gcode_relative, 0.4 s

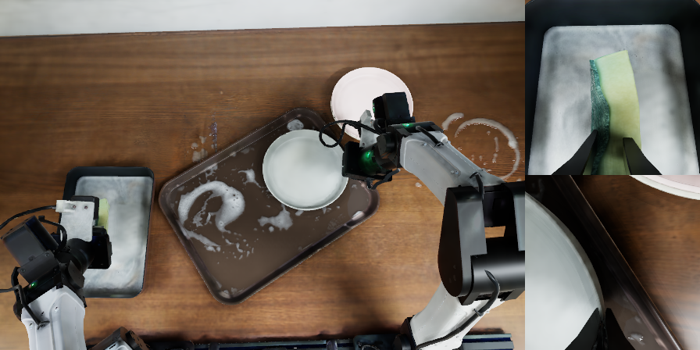R 364 -172 28, 15 32 -93, -7 -94 -33, 3. L 239 335 65, 61 -2 -79, -4 -100 0, 17. Camera 32 21 894, 35 -1 -93, -3 -100 0

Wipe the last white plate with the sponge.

T1 G91 G1 X0.1 Y0.2 Z-3.6 A-0.2 B0.1 C0.0 S29.1
T2 G91 G1 X-0.8 Y-0.2 Z-15.1 A0.4 B0.0 C0.0 S0.0
